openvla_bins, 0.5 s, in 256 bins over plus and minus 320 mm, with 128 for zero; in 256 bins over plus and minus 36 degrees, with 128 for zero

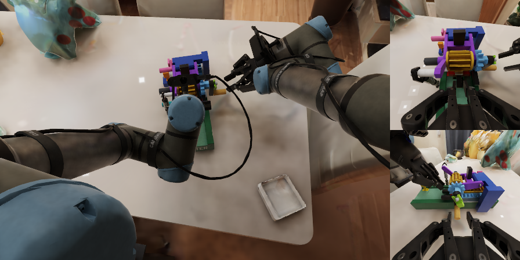R 117 -159 827, -77 37 53, -10 -88 47, 42. L -18 -78 797, 1 -16 99, 99 -13 -3, 23. Camera 758, -8 -46 -88

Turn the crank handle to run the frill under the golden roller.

129 127 126 128 128 128 122 128 128 126 128 128 128 67
